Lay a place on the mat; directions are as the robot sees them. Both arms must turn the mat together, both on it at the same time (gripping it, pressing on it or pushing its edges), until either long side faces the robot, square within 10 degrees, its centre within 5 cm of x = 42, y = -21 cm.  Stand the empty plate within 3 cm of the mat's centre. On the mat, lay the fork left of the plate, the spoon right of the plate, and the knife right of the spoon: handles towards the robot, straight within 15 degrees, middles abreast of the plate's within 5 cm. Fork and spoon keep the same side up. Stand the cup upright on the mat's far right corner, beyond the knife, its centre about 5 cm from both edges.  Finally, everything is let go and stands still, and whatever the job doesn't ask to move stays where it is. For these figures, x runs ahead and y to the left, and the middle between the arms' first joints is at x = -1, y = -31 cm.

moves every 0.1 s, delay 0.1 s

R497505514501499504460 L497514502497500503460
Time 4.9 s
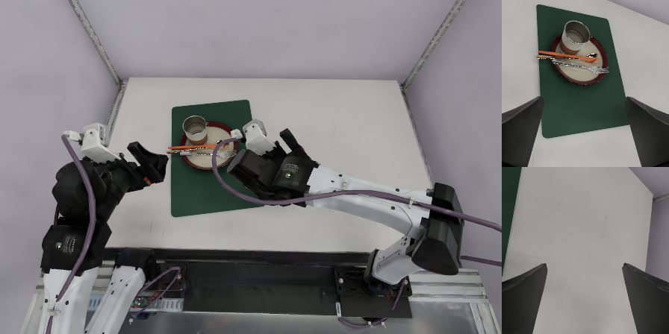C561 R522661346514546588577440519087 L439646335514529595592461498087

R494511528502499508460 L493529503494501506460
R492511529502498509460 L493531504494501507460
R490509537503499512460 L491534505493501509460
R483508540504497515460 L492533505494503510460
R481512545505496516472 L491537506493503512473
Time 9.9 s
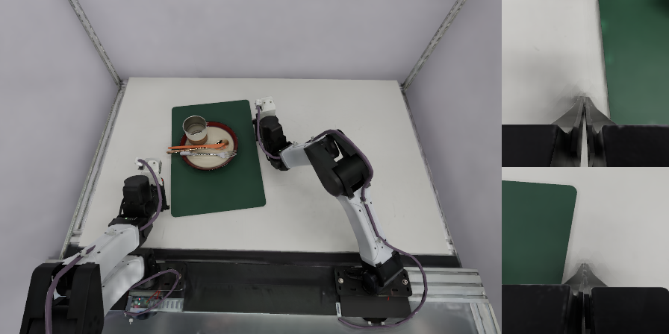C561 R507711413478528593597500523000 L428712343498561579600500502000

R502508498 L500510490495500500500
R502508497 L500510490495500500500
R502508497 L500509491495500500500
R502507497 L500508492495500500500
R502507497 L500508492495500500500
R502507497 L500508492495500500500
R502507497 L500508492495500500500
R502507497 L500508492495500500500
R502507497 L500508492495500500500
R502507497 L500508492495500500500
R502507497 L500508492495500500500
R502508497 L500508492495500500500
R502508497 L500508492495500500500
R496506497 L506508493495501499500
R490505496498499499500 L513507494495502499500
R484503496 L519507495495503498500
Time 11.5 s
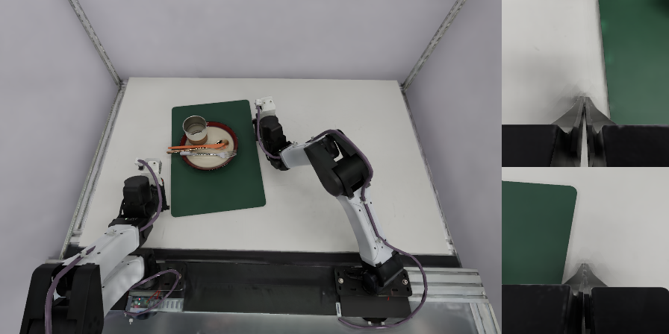C561 R507711413478528593597500523000 L428712343498561579600500502000

R480503494497498499500 L524507496495503497500
R480501494498497500500 L525507495495503493500
R480500493499496501500 L525507494494504491500
R480500493499494501500 L526505494494502489500
R478499494499492502500 L531504493494503489500
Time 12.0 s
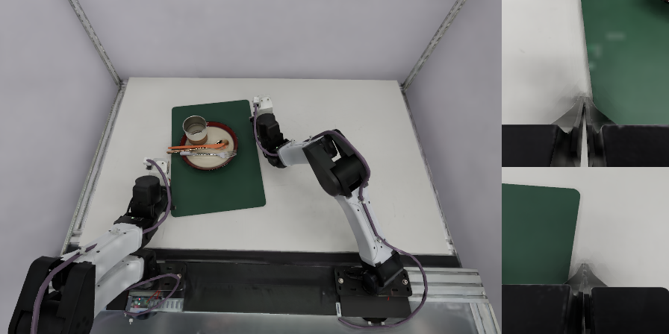C561 R505711415478529593597500523000 L433712343498561580600503501000

R477499497500488502500 L538504492493501488500
R477498499500486502500 L541503491493499488500
R479498502500484502500 L545503490493496488500
R479497505500482501500 L548503490492493487500
R478498505500481501500 L551502490493492486500
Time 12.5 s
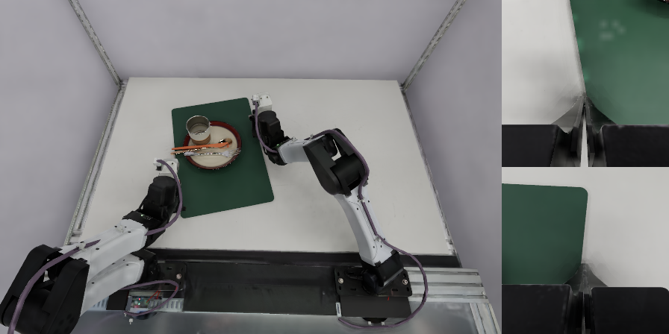C561 R503711417471529591596502529000 L442712341497563578600501503000

R477498504500480500500 L552503490493491484500
R475499502500480500500 L552501491495491483500
R474498500501479500500 L553500493496491482500
R472498499501479500500 L556499494497493482500
R471498498501479500500 L559498495499493481500
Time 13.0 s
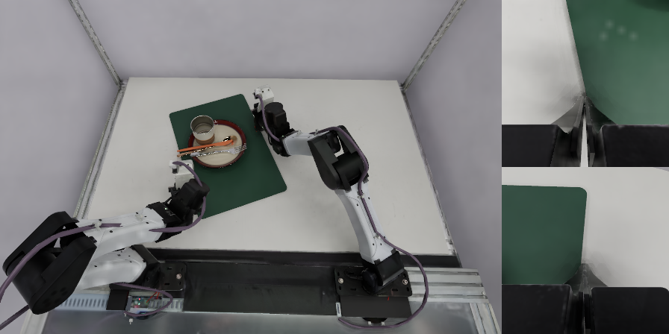C561 R503711423459529586591502542000 L453712339488564576599500515000

R471498498500479500500 L562498496500495480500
R470499497500479500500 L564497497500496479500
R469500495500478500500 L566497498501497478500
R469500494500478500500 L570498498501498477500
R468500493500478500500 L572499498501499476500
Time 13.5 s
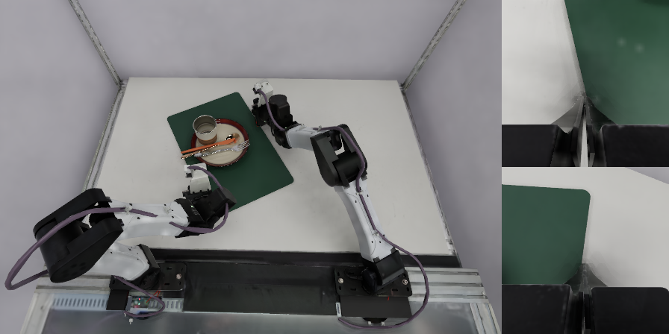C561 R500711428447529580584502554000 L460712337479561577597505522000

R468501491499479500500 L575499499500500474500
R467502490499479500500 L577499500499500472500
R467502489499479500500 L579499501499501472500
R469502486499482500500 L572499501498501471500
R485502490499488499500 L551500500498501476500
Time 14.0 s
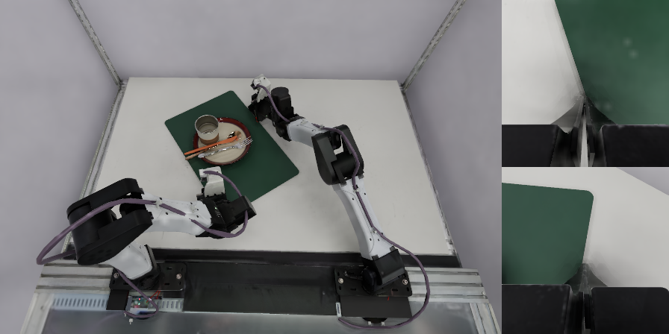C561 R497711432436528571575503567000 L468712336475555580597508525000

R498502493500494498500 L533501499497500480500
R505501497501497498500 L523502499497500484500
R511501501501499497500 L516502498497500487500
R508501500 L515502498497501488500
R507489500 L509490498497500491500
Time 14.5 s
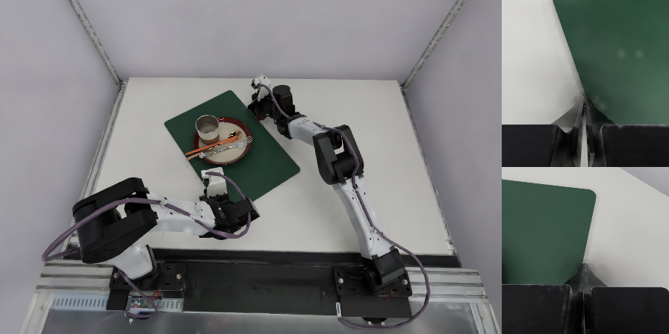C561 R497711432431528567570503571000 L470712336475554580597506525000

R506476500 L503478497497500494500
R505477500501501497500 L504478498498500495500
R505476501501502498500 L509480503501500493500
R504477502502502498500 L516483508503499491500
R503477502503502499500 L519486510504499489500
